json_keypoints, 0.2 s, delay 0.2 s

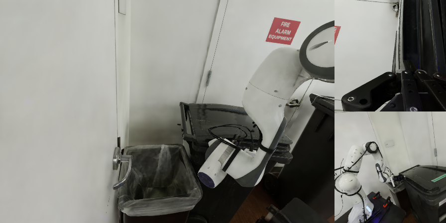R 474 -225 138, 28 -96 3, -3 -4 -100, 3. Camera 149 480 591, 72 -52 -46, -53 -84 12
{"arm": {"points": [440.7, -110.2, 133.8, 474.4, -224.9, 149.0, 473.6, -225.9, 126.4]}}

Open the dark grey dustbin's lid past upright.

{"arm": {"points": [450.1, -86.8, 238.9, 490.6, -189.6, 286.8, 486.1, -197.8, 268.7]}}
